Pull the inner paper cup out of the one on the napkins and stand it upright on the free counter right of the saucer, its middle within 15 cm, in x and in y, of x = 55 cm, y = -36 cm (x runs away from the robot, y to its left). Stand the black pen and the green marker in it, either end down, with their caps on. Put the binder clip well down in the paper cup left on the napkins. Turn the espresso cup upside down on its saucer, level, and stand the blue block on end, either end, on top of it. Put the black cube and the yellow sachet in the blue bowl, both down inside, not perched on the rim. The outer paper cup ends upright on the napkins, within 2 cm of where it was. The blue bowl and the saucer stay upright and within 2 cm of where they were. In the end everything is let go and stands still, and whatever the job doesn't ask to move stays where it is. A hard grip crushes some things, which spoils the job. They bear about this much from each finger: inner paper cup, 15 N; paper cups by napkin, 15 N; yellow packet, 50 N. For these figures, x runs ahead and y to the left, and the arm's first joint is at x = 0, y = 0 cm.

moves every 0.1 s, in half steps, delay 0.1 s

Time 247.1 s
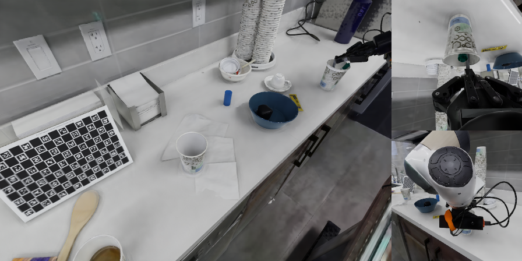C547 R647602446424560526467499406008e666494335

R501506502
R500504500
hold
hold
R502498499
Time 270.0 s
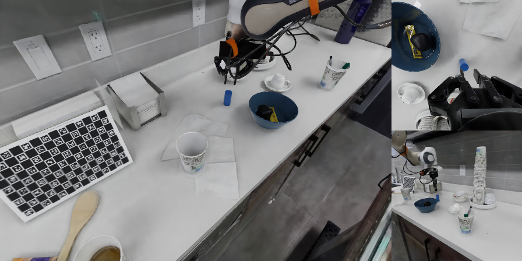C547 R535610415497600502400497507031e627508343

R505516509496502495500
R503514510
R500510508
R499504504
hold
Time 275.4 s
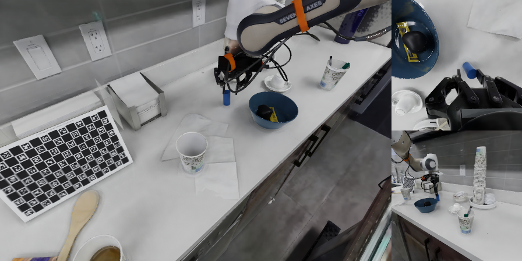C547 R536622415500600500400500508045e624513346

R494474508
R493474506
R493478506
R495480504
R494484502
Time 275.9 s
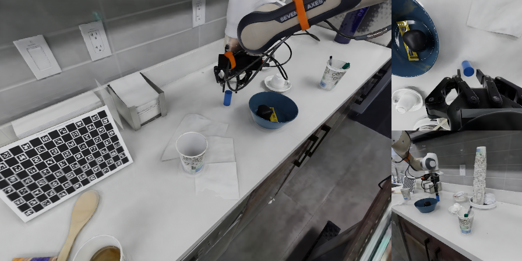C547 R536620416500600501400500508045e625512346

R496484501
R496484501
R494486502
R494490500
R495496497
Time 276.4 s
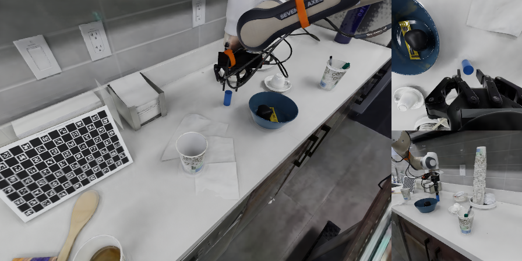C547 R536618417501600501400501509045e625512346

R497502497
R499504498
R499504498
R500504500
R498504499
R498504501
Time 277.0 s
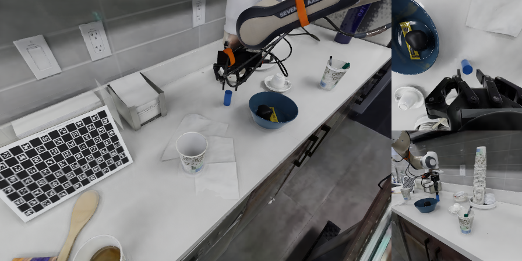C547 R536618417501600500400501509045e624512346

R498504501
hold
hold
hold
hold
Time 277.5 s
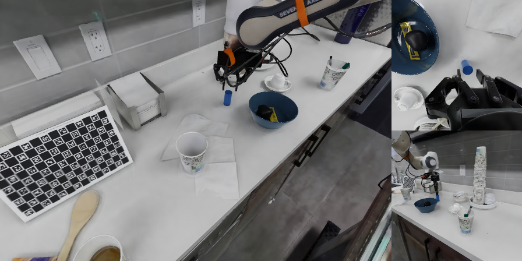C547 R536618416501600500400501509045e624512346

hold
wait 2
R498508501501500502508
R498516501501500502508
R498524501501500502507
R496528501
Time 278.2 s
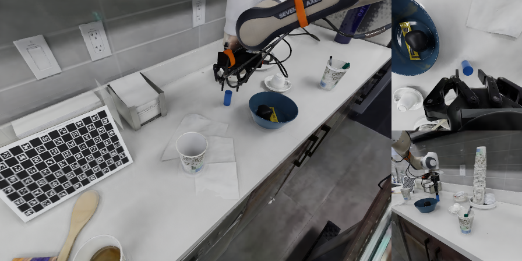C547 R536620416501600499400501508053e624513346

R495528504
R495522504
R495520504
R495520504
R495520504
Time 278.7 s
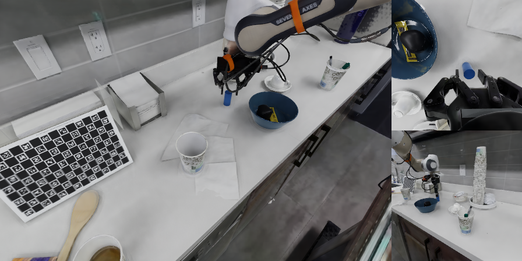C547 R536623416501600498400501508053e623515347

R497514503
R497510503
R497504505
R497502505
R497502505
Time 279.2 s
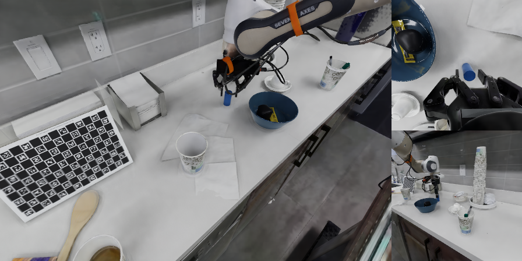C547 R536625416501600498400501508053e623515348

R497502505
hold
hold
R504504499
R505502496
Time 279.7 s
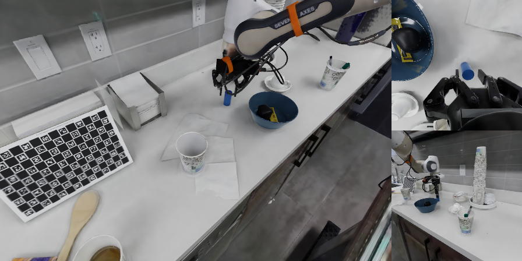C547 R535625417499600499400499508053e623515348

R506500498
R504498499
R504496501
R504496501
R504496501
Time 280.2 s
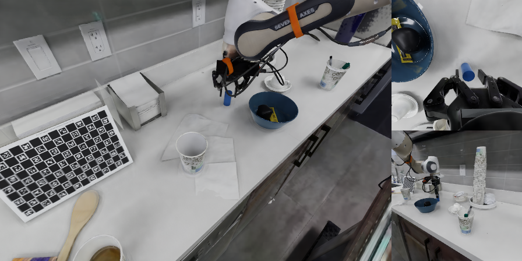C547 R535626416499600499400499508053e623515348

R504496499
R502496499
R502496499
hold
hold
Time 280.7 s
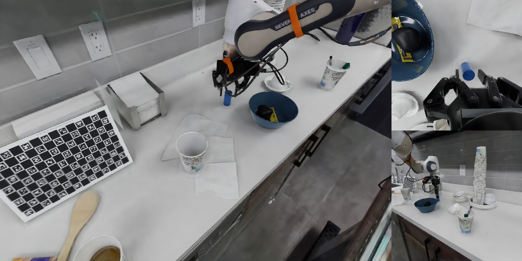C547 R535626417500600500400500508053e623515348

hold
hold
hold
R502500499500502500460
R500500500500502500460
R500500500500500500460
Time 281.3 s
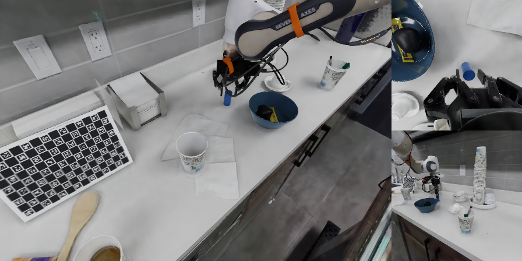C547 R535626416500600500400500509042e623515348

R500500500500500500460
R500500500500500500467
R500500500500500500470
R500500500500500500470
R500500500500500500470
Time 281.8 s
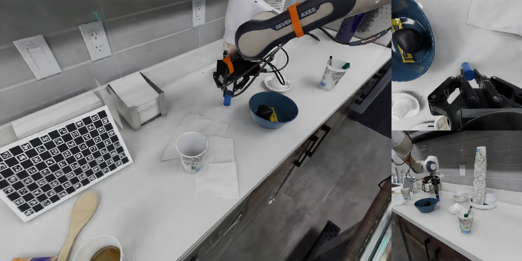C547 R535625417500600500400500509030e623514347

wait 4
R502480501
R503458503
R518430512
R534408515
R563404530
R582408539493498498490
R591434541492496500490
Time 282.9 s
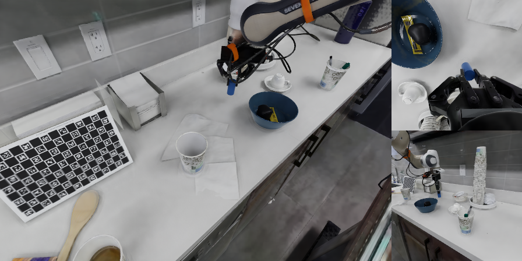C547 R540613422500600504401500510030e627510345

R592458538490496501490
R583478530490496501490
R579492528490496501490
R577496528490496501490
R575498529490494503490
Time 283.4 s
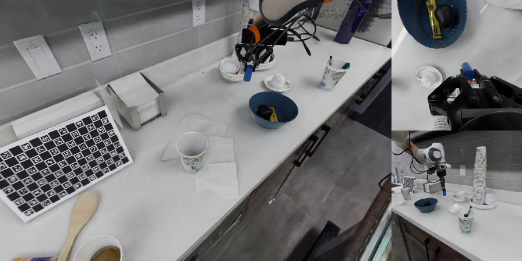C547 R557606432501600504401501511030e634506344

R576496532490494503490
R576496532490494503490
R574496533491496505490
R574496533491496505490
R574496535493494504490
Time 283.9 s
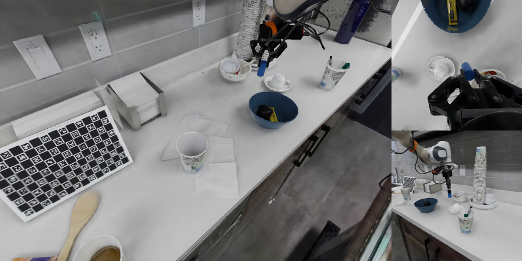C547 R574606443502600503401502511030e639505346

R573496535493494504490
R568494535493494504490
R559492531493494506490
R547490526493494506490
R536490523493494506490
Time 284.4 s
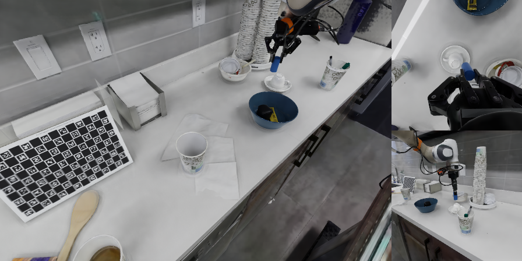C547 R588606450503600503401502511030e642505347

R517490516493496506490
R510490512493496506490
R505490511493494506490
R505490511491494507490
R505492511491494507490
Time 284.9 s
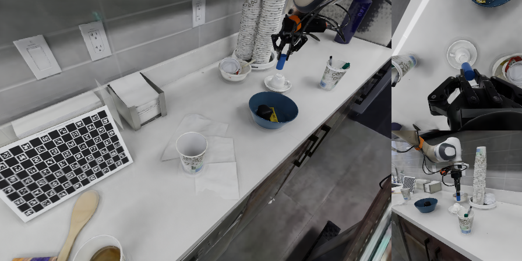C547 R595605453503600503401502511030e644505348

R505492511491496507490
R505494509491496507490
R503494510491496507490
R500494506491494507490
R493496504491494505490
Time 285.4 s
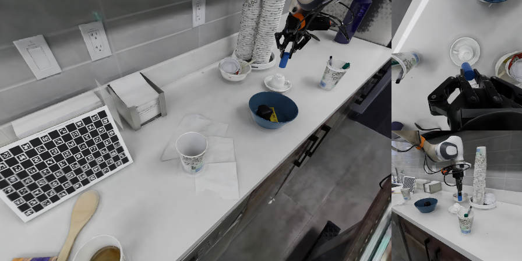C547 R598604455502600503401502511030e645505348

R490496503491494505490
R486498502491494505490
R486498502491494507490
R486500502493496506490
R485500500493496506490
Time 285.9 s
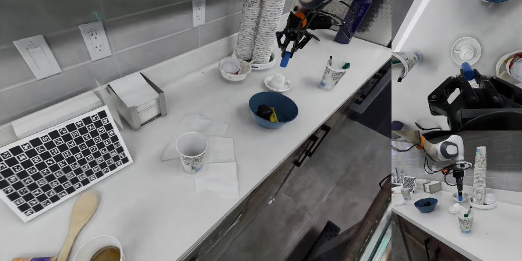C547 R599604456502600503401502510030e646505348

R487500504493496504490
R489502505495496504490
R491502507
R493504506
R496502501
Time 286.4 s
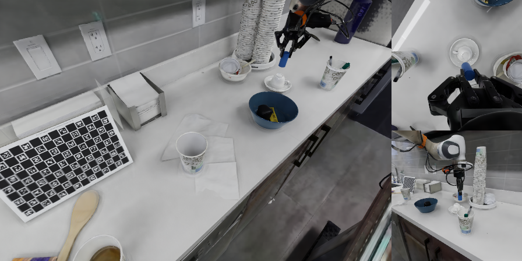C547 R598604456500600499400500508030e645506350

hold
R499498496
R499496496
R501496496
R503498497
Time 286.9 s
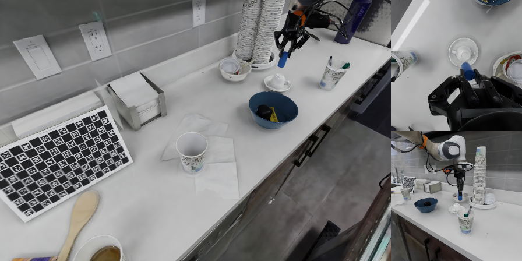C547 R597604456500600499400500508029e645507350

R503498497
R503498497
R503498497
R503498497
R503498497
R503498497
R503498497
R503498497
R503500497
R503500497
R503502497
R501508487
R500512479
R498518470
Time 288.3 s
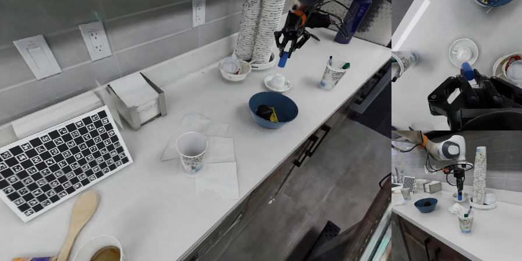C547 R597604455500600499400500508029e645507350

R495520468
R491516477
R489516482505502503490
R488516489507502502490
R487516491507502502490
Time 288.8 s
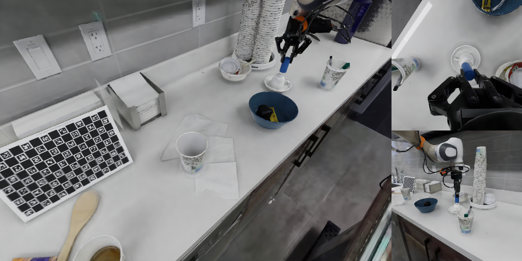C547 R598607450501600497400502508029e646505348

R486518496507502502490
R487520499505502503490
R489516505505502503490
R490514507507502502490
R489514512507502504490
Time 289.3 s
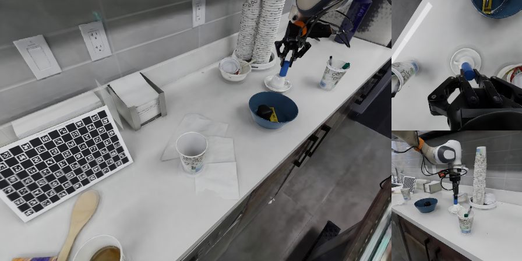C547 R598610447501600497400502508029e646504347

R489512512507502502490
R491508511507500502490
R491506513505500503490
R491504513507500502490
R491504513505500503490
R491504513505500503490
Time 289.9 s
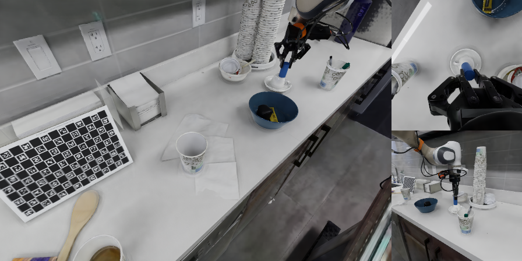C547 R597611447501600497400501508029e646504347

R493504510
R494504508
R495504505
R497504503
R497504503
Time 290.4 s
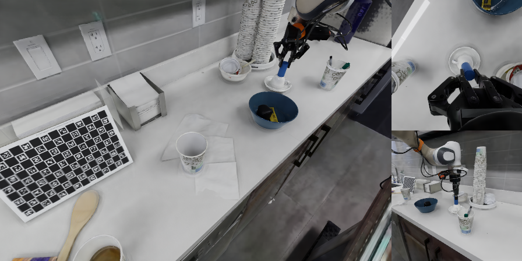C547 R597611448500600499400500508029e646504347

R499504502
R499504502
R499504502
R499504502
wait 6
R499502502500500500540
R499502502500500500540
R499502502500500500540
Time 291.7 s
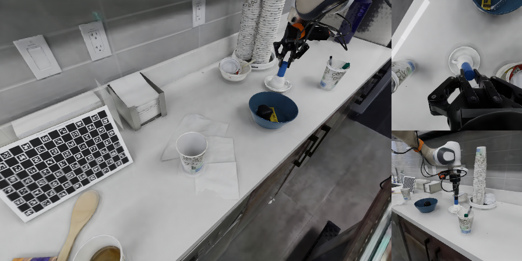C547 R596611449500600500400500508033e645504347

R499500502500500500540
R499492502502500499540
R499486502502500499533
R500486500502500499524
R501490498502500499516
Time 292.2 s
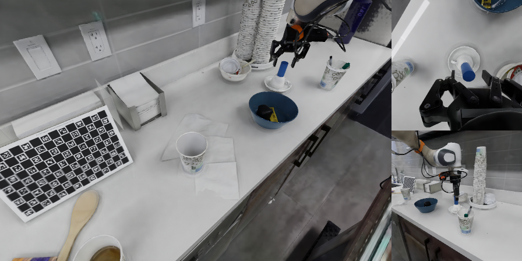C547 R596612449500600499400500508076e645505348

R505494495500500500507
R507496494
R507496494
R505496495
R504498493
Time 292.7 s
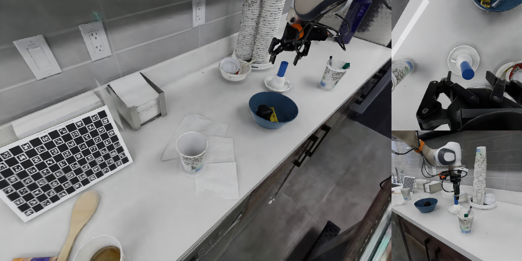C547 R596612450500600500400500509087e645505348

R504500493
R504502491
R504502493
R503482495
R501460498
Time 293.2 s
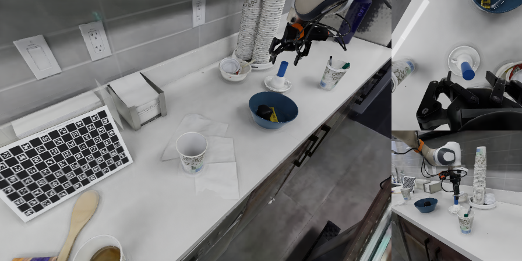C547 R596611449500600500400500509087e645504347

R501434498
R501416496
R499404498
R498400501
R495410504
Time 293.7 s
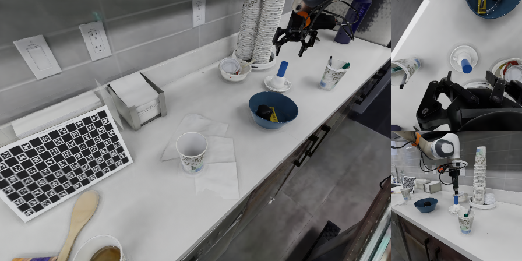C547 R597600448500600501400500509087e646501343

R493420504
R491450505
R491474505
R491492505
R491500505496496501500
